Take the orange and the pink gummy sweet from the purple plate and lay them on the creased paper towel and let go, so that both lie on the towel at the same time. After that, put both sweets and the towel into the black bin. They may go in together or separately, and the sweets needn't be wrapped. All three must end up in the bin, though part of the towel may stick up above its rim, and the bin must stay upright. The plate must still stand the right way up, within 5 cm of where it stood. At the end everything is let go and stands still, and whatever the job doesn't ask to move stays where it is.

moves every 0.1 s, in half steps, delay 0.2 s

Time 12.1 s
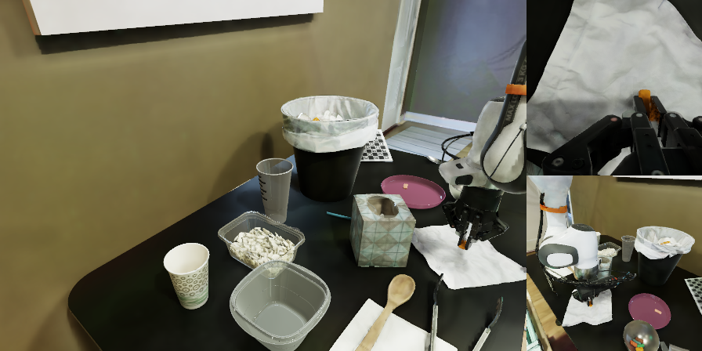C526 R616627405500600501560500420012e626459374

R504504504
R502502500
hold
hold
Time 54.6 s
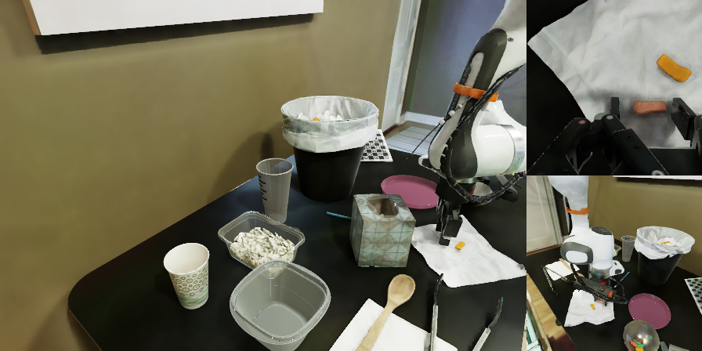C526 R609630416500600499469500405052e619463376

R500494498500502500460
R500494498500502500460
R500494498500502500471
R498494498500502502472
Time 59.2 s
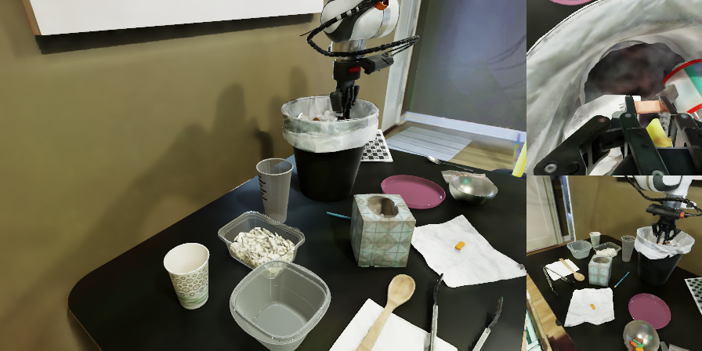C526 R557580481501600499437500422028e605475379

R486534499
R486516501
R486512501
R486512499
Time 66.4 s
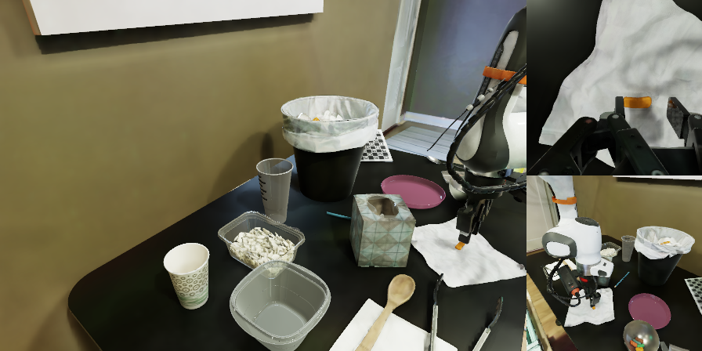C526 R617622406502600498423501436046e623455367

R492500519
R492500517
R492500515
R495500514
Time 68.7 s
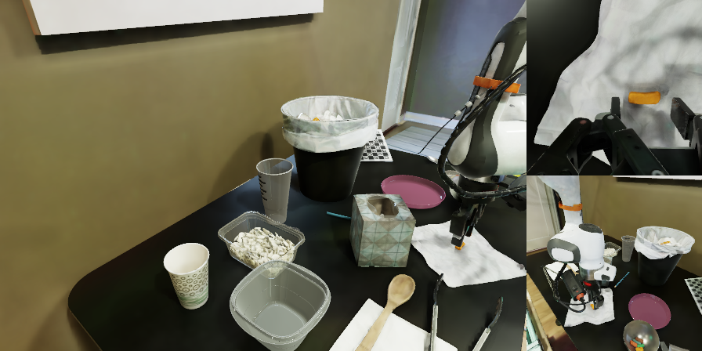C526 R616627408500600499423500436053e624459373

R500518502
R500518502
R502520502
R502518502
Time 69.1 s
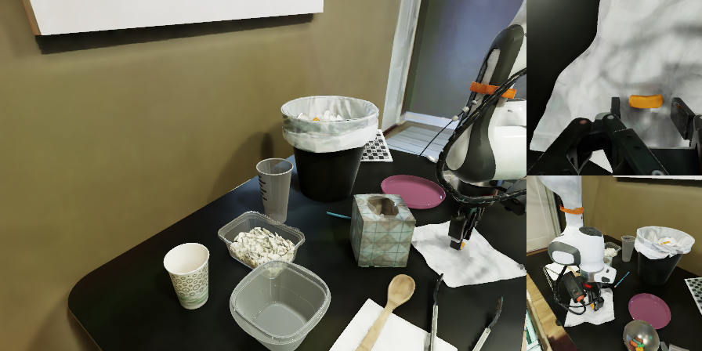C526 R616629408500600499423500436053e624462376

R502520502
R500520502
R500518502
R500500500
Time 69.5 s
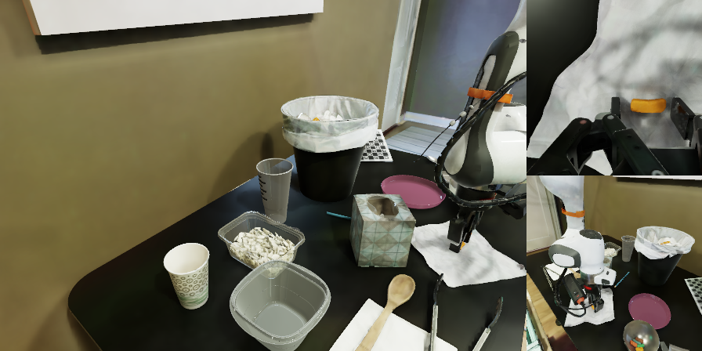C526 R616631409500600500423500436053e624463378

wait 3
R502496498
R505492494
R505492494500500500460
R505492494500500500460
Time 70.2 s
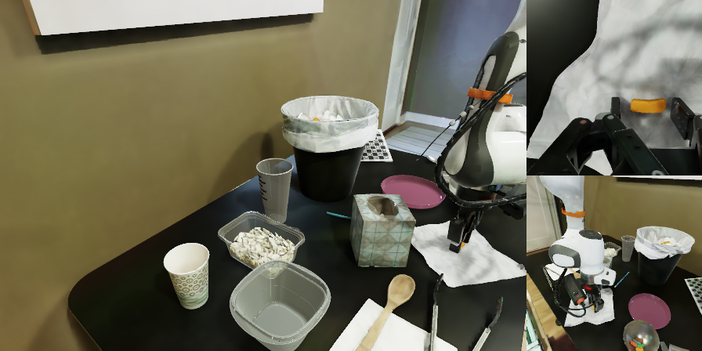C526 R616631409500600500423500436051e624463378

R505494494500500500460
R505496490498500500461
R505498488498500500470
R505498488498500500470
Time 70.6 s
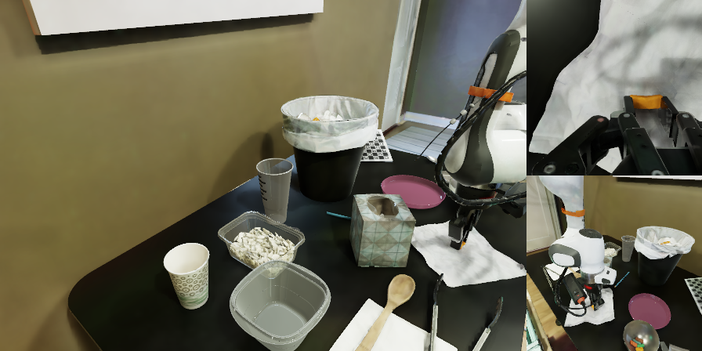C526 R616630409500600501423500436030e624463378

R505498488498500500470
R505498488
R505498488
R503498490
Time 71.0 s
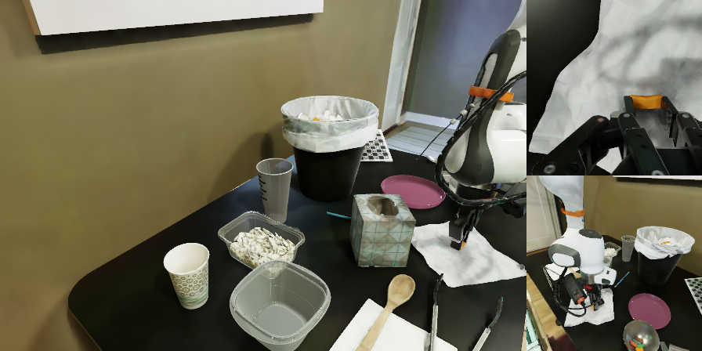C526 R616630409500600500423500436030e624462378

R503498492
R501498494
R500498496
hold
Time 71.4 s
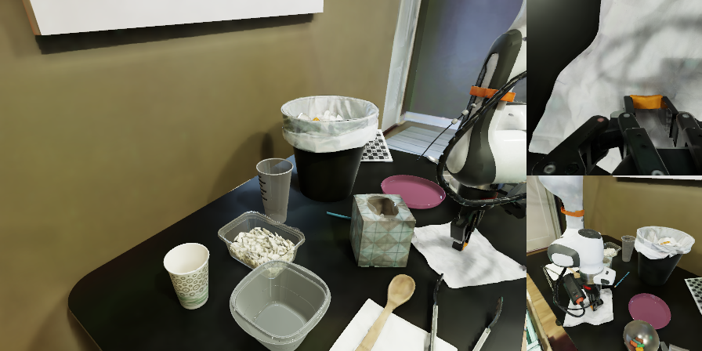C526 R617630408500600500423500436030e625462377

hold
hold
hold
R498498504
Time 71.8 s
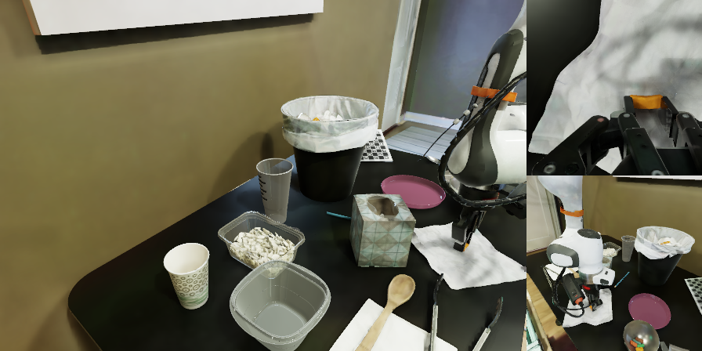C526 R617630408500600500423500436030e625462377

R498498504
R498498504
R498498504
R498498504
R498498504
R498498504
R498498504
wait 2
R498472502
R498446502
R495406506500498498490
R491372507
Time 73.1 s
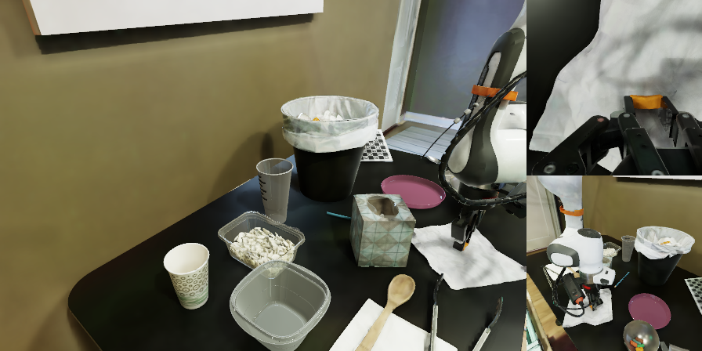C526 R617627409500600499423499436030e625458372

R479354508500490500490
R465346508502486502490
R461352508500484504490
R465360510500484504490
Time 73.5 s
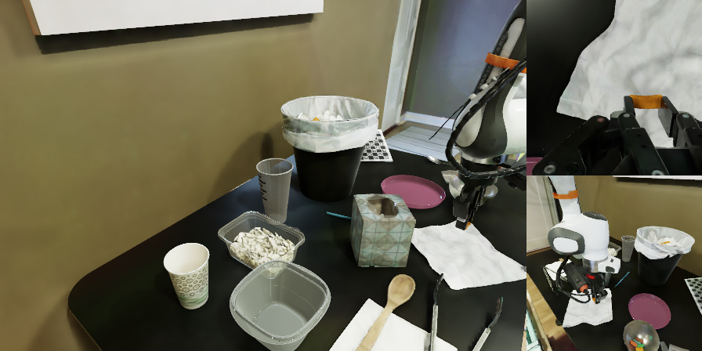C526 R615609413502600499427501432030e630449357

R460352522500482504490
R454340535502480504490
R440322556502476502490
R431310567502474502490
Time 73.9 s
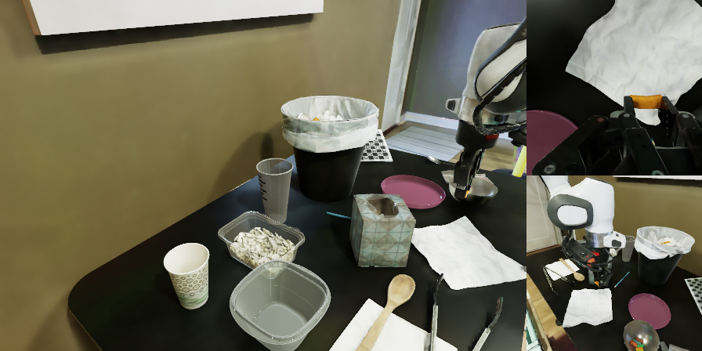C526 R611591415501600499433500426030e641442342

R421316578502474502490
R415330584500472502490
R401358598498470500490
R388382611498470500490
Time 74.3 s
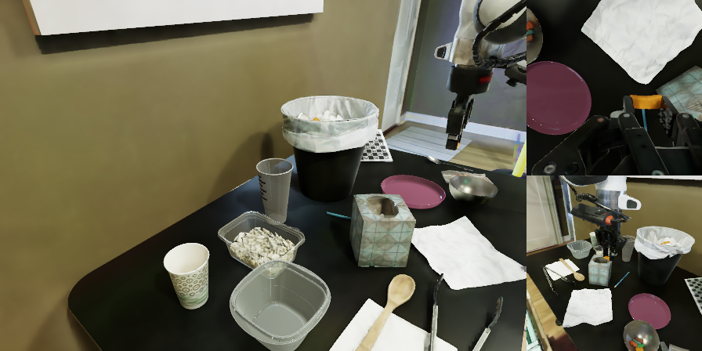C526 R603563425500600501441501419030e649440333

R366420631496470500490
R350452647496468498490
R338488662494468495490
R332514669494468495490
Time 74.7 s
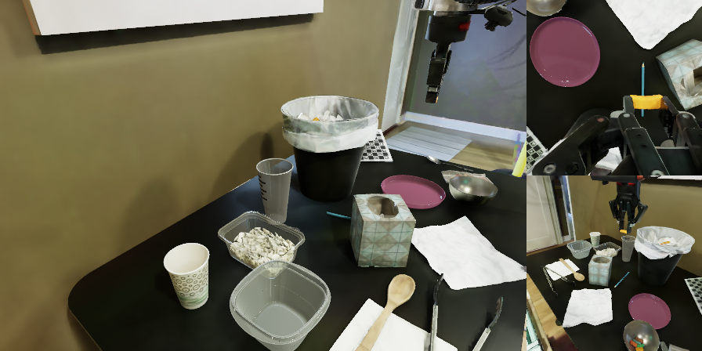C526 R588542442498600502452501412030e641442340

R329532673494468495490
R329542675494468495490
R336552668496468498490
R343562661496470500490
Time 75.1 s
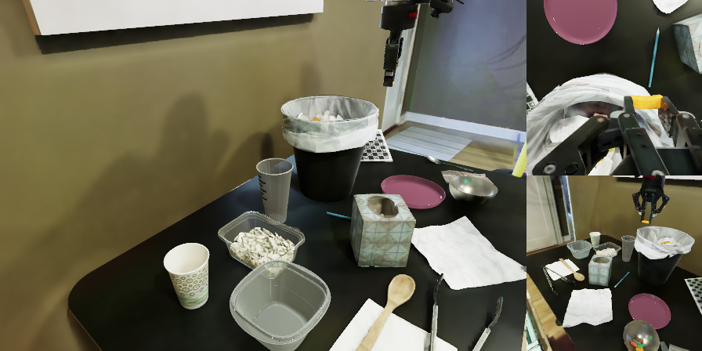C526 R571541461500600502462501407030e624449355

R368600631496474500490
R387634603496480502490
R422672558496486502490
R450692521496492504490
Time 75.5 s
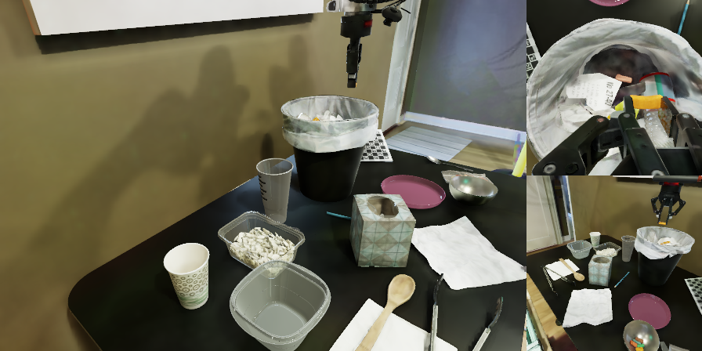C526 R556550480502600501471502404030e610465371

R464684502499494506490
R471668493499494508490
R471620489501494508490
R469580489501492508490
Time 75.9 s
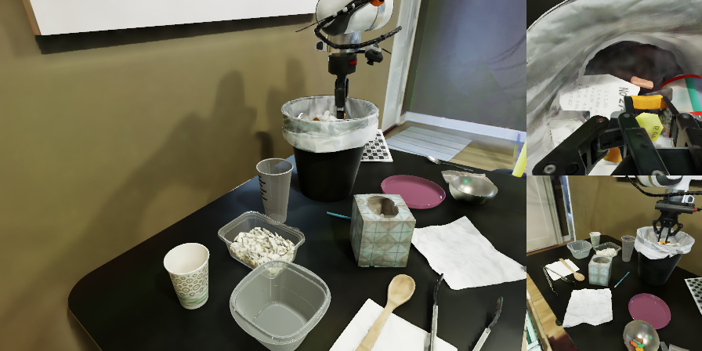C526 R555577483504600499471501404030e604476379

R467542493501492508490
R465522492501492508490
R467516493501492508490
R467516493499494508490
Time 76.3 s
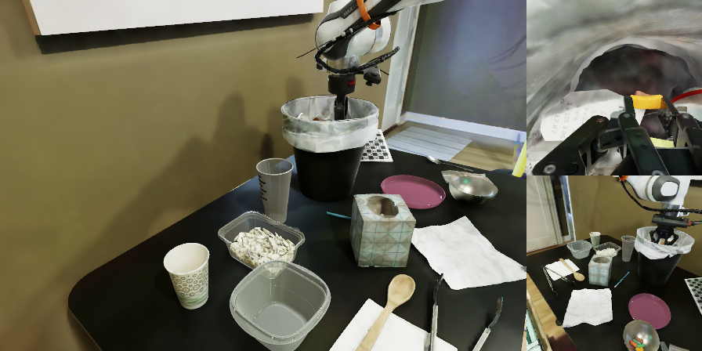C526 R555582483504600500471501404030e603479380

R467516493499494508490
R467516493499494508490
R467516493499494508490
R470516495501494508490
R480516498502496504490
R490516499
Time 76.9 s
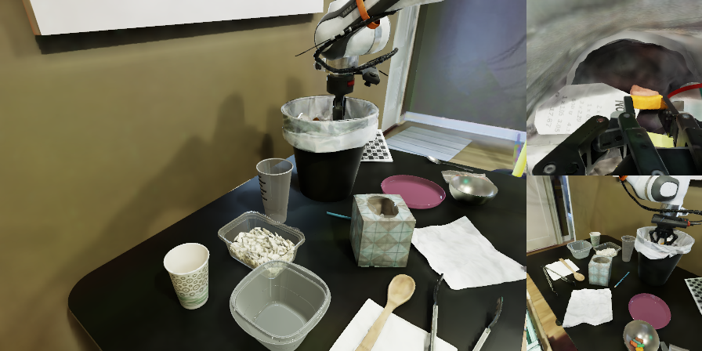C526 R552583482501600499473500404030e603479380

R498512500
R500508500
hold
hold
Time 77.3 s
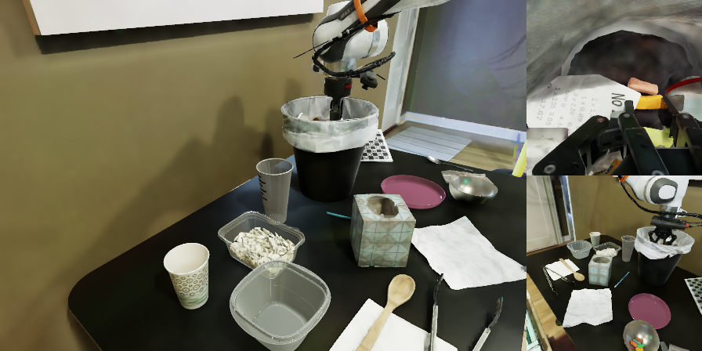C526 R551585482500600500474500404030e602479380

R502496498
R502496500
R504496500
R504496500
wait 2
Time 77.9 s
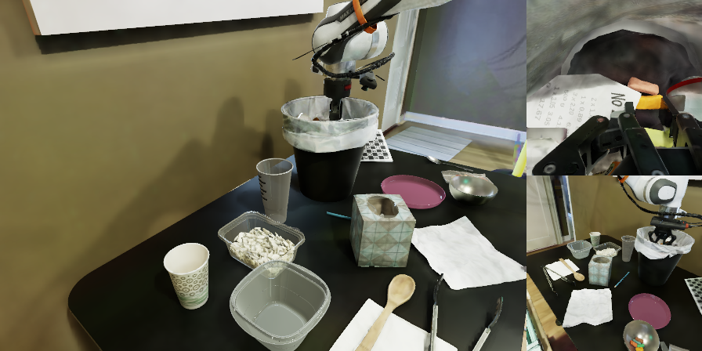C526 R551585482501600500474500403030e602480380

hold
hold
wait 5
R500498496498500500516
R500500496498500500516
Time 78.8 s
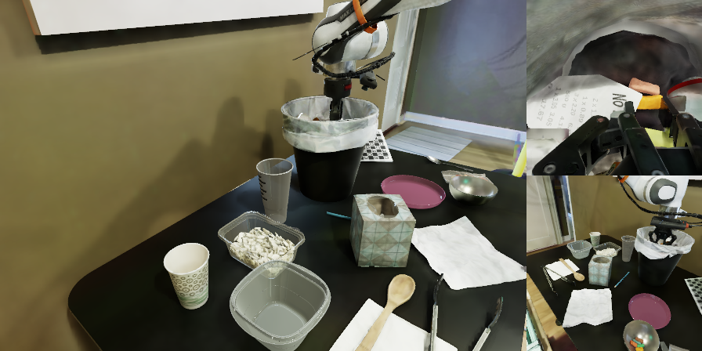C526 R551584482501600500474500403030e602480380

R500500496498500500516
R500500496498500500508
hold
hold
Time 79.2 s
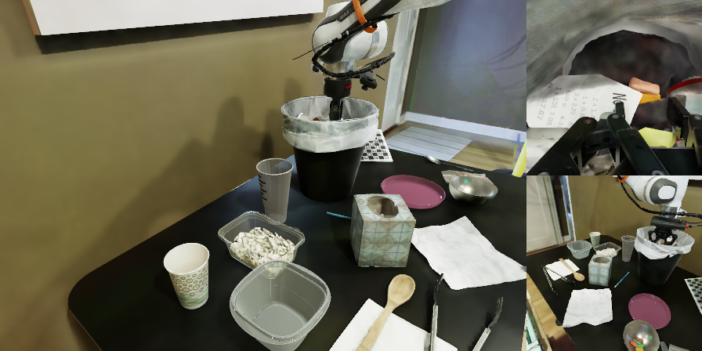C526 R551584482500600500474500403046e602480380

hold
hold
hold
hold
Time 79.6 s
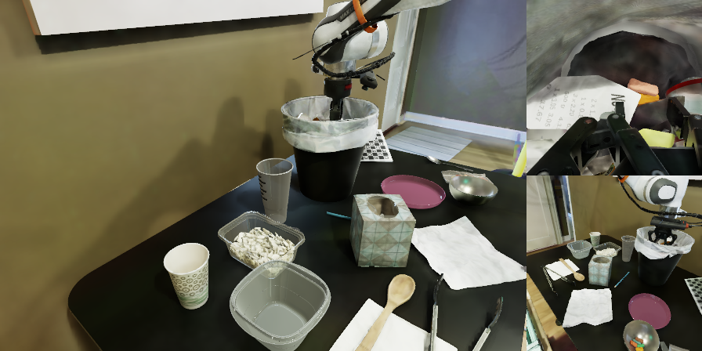C526 R551584482501600499474500403046e602480380

hold
R500472502
R500446502
R500378502
R502322504
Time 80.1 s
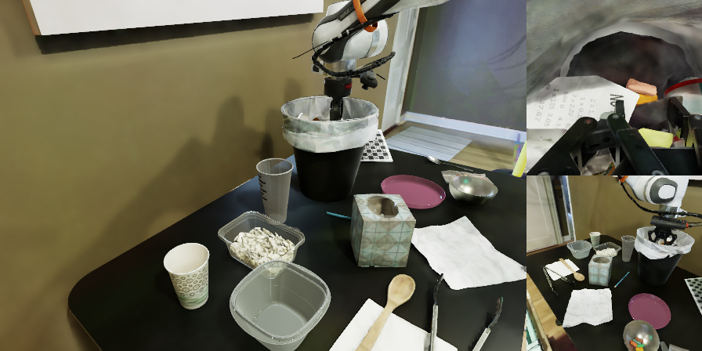C526 R551583481501600499474499403046e603478379

R519284492502498500500
R538270480504496498500
R583324440502486496500
R616384408502476496500
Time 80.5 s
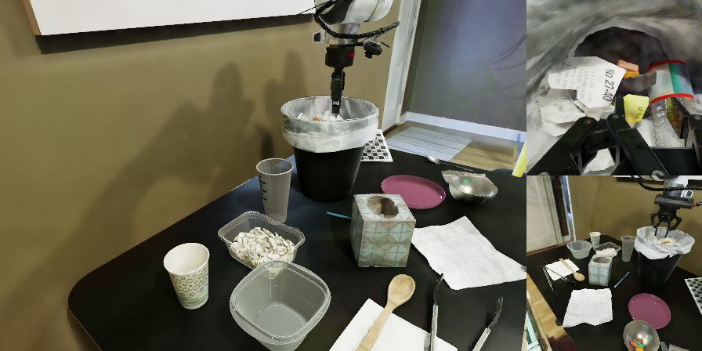C526 R551555479498600498475498403046e608469374

R646466374502464496500
R662524352500458496500
R661546346502456498500
R657558339502456498500
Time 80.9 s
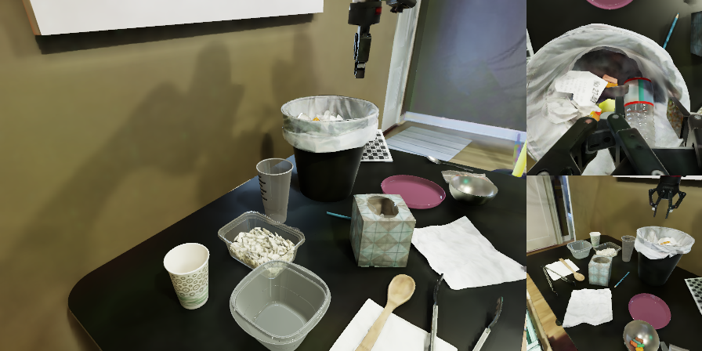C526 R567538468499600499488499401046e620454362

R649572343502458498495
R639574358506458501495
R621592380508464503494
R609610399510468505500
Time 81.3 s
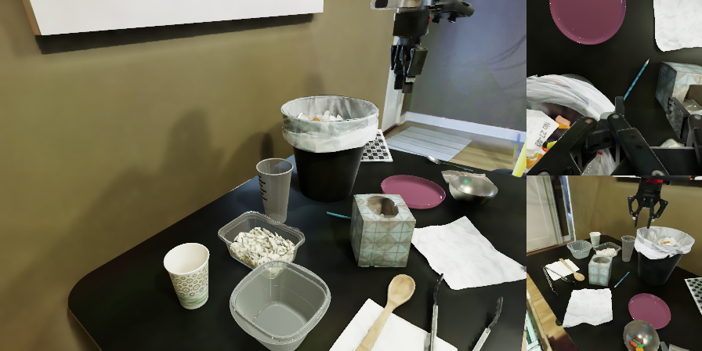C526 R588547446502600495508495400040e635444346

R588638425510482503500
R570658447510494503500
R549672473510500501500
R533678491510500499500
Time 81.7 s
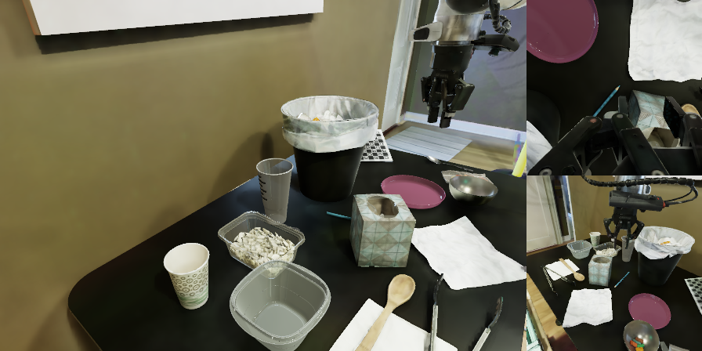C526 R603569428500600496518496402040e642441340

R521684510508500499500
R516688522506500499500
R513686526506498499500
R515686528506498497500
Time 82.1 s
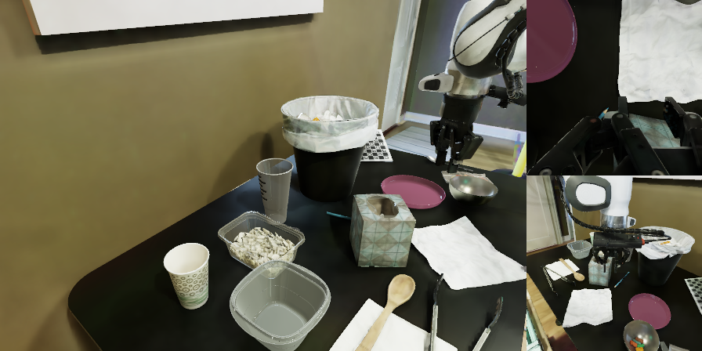C526 R606591424499600497517497401040e635444348

R515666526504496496500
R513648528504496496500
R506602535
R500562540506498501500
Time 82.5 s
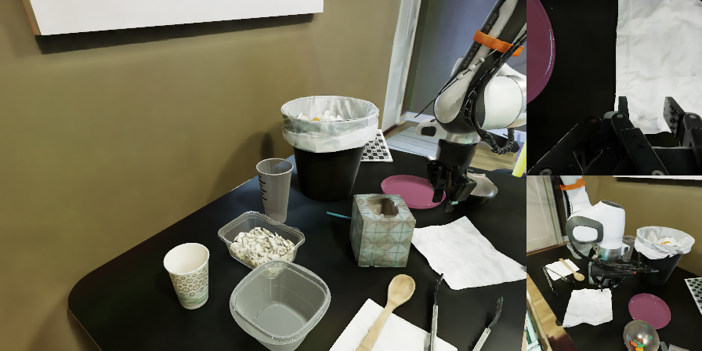C526 R609617421501600497517497401040e623454365

R494528542506498503500
R492508541508498503500
R492500537508498503500
R493502533506498503500
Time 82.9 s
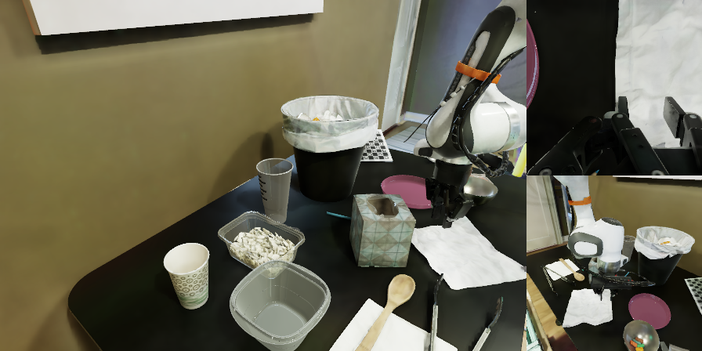C526 R609622422501600497517497401040e620459371

R495502532506498503500
R495502530506498503500
R495502530506498503500
R495504526
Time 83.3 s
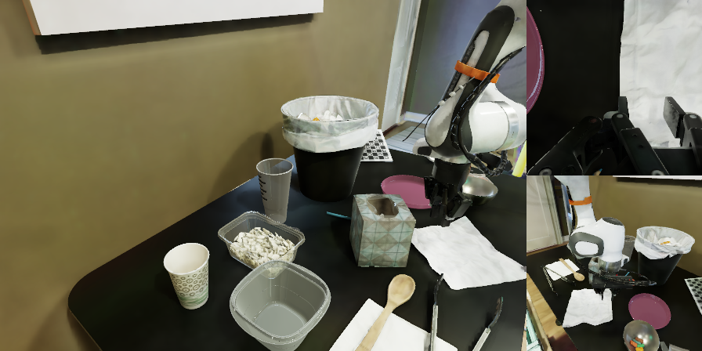C526 R609622423501600497517497402040e620459371

R498506518
R499508510
R500508504
R500506500
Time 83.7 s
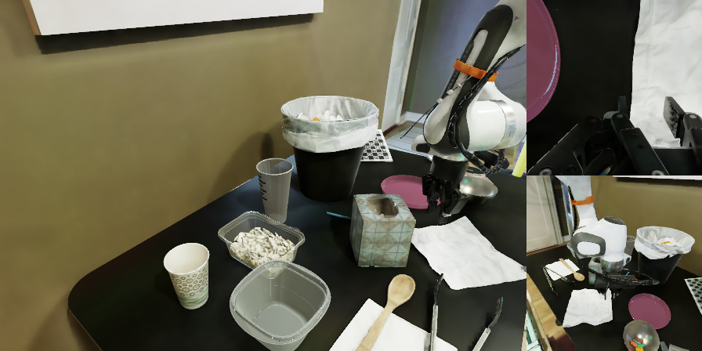C526 R609622426500600500518500402040e621459372

hold
hold
hold
hold
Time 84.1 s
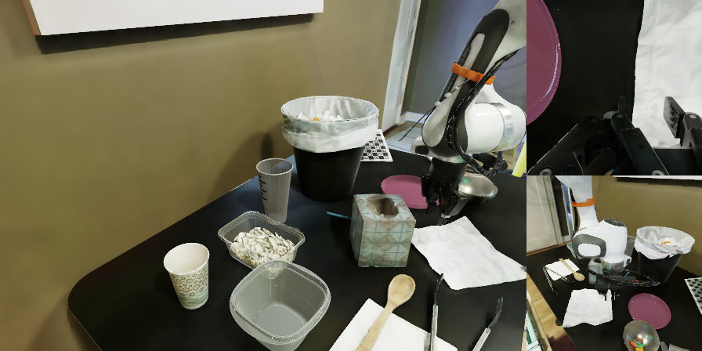C526 R609623426500600500518500402040e620460373

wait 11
R498502500
R496508502
R496512502
R496518504
R494524503
R496526504
R498532504
R497536506
R499534506
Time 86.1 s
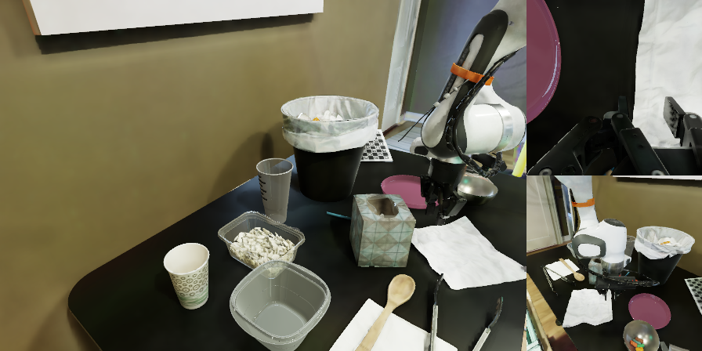C526 R608624426500600500518500402040e620461374

R497536506
R497536506
R497534506
R497536506
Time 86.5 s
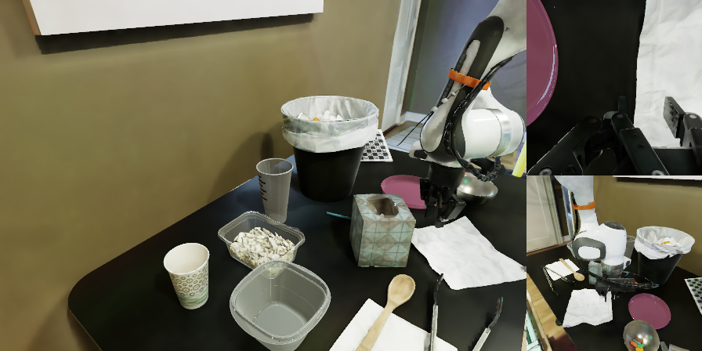C526 R608626426500600500518500402040e620462375

R497536506
R498536504
R498536504
R498538504
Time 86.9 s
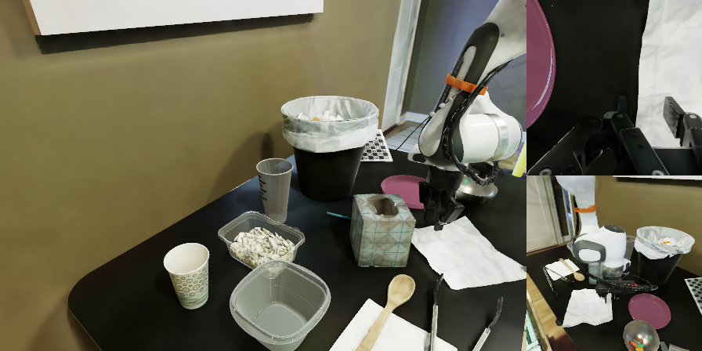C526 R608629427500600500517500402040e619465377

R498536504
R498536504
R498536504
R500500500
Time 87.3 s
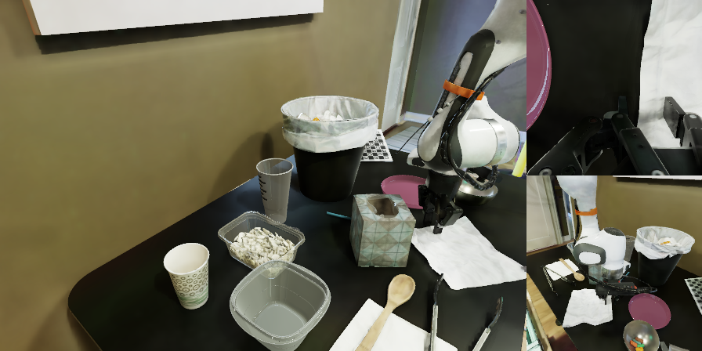C526 R608631427500600500518500402040e619466379

hold
hold
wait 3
R500502498500500500460
R500502498500500500460
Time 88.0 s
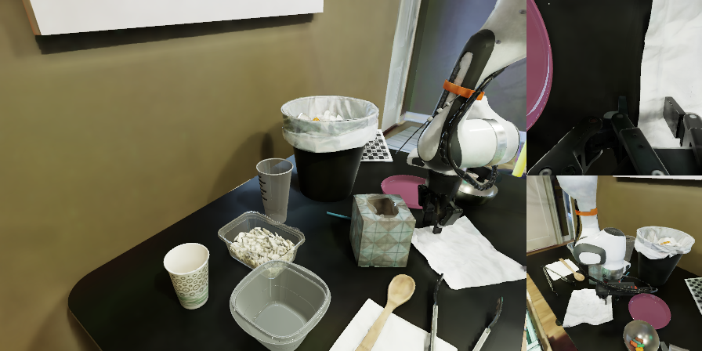C526 R608630427500600500517500402040e619466379

R500502498500500500464
R502504496500500500475
R503506494498500500485
R503506494498500500491
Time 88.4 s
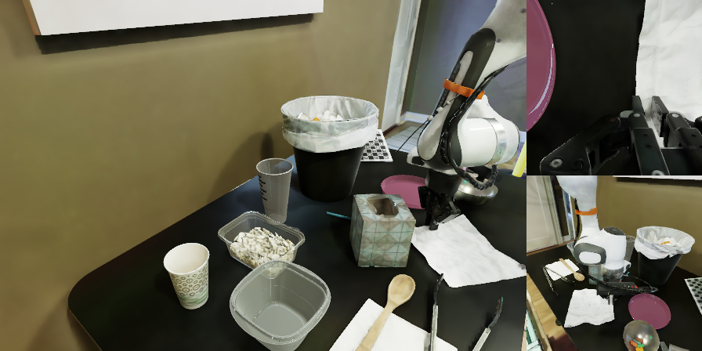C526 R608630427500600500517500402009e619466379

R502506496498500500491
R502506496498500500491
R502504498
R500504498
R500504498
R500504498
R500474498
R500444498
R500370498
R498298500
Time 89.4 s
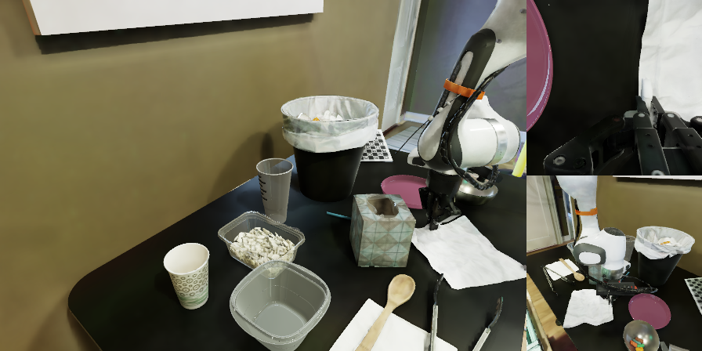C526 R608629427500600499518499402009e621462375

R492236497
R483202488
R478214478504504504491
R478242476505504507491
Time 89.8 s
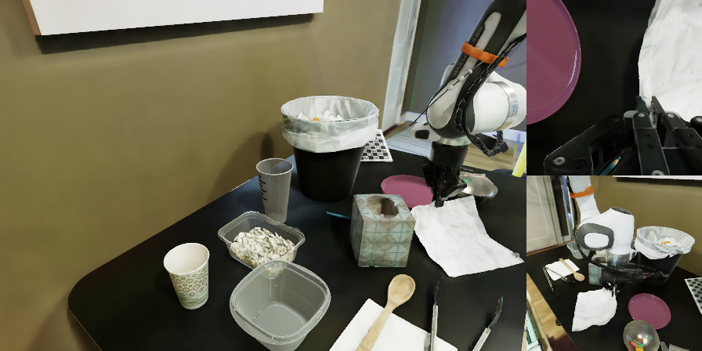C526 R609598431503600498520498402009e630450357

R476272481505504507491
R473294489505504507491
R467304505507504507491
R460306516508504505491
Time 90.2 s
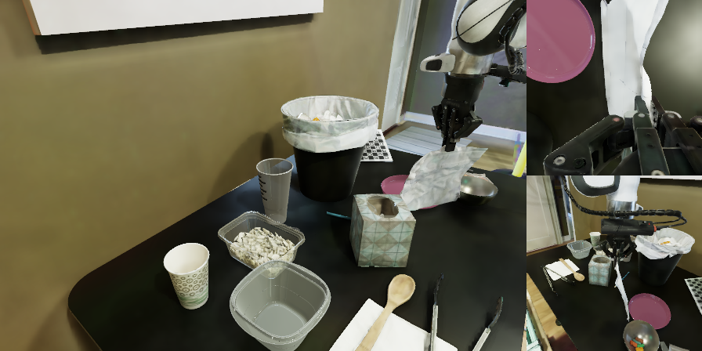C526 R607565430500600500519500402009e645441336

R455304523508504505491
R453304527508504505491
R451304529508502505491
R451306531508502505491
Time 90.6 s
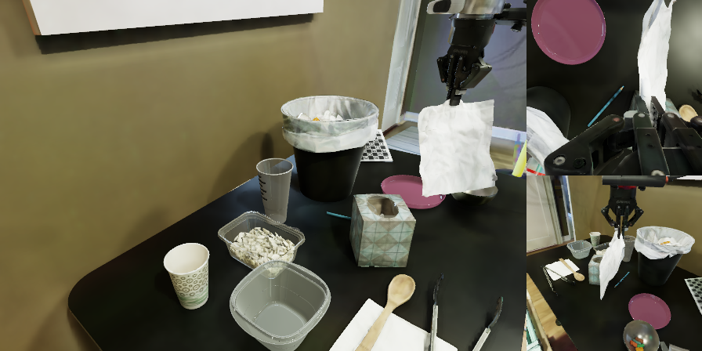C526 R603537434498600504519504402009e651440326

R442314538506502505491
R433320547506504505491
R408350573504504504491
R383380598502504504491
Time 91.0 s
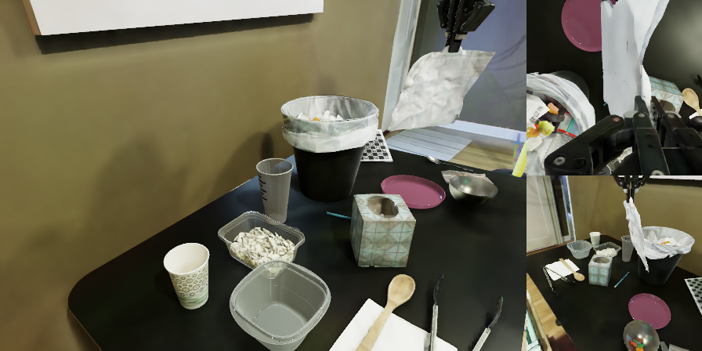C526 R599513438497600508519508402009e651440326

R361434622500502504492
R345476641500502504491
R340508646
R342520646500502502492
